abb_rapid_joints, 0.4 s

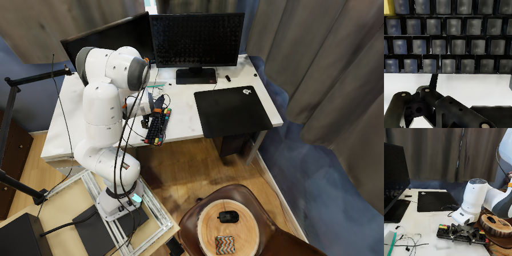R joints 24 21 16 -146 -30 167 -62, 312 314 17, 2 2 -100, -76 -65 -3, 88. Camera 26 -446 1039, 37 44 -81, 77 -64 0
MoveAbsJ [23.7,21.3,15.8,-145.8,-30.0,166.9,-62.5], vmax, fine, tool0;
g_MoveTo 88.2;

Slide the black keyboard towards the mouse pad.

MoveAbsJ [15.9,20.6,17.9,-147.0,-28.3,165.2,-72.6], vmax, fine, tool0;
g_MoveTo 87.8;
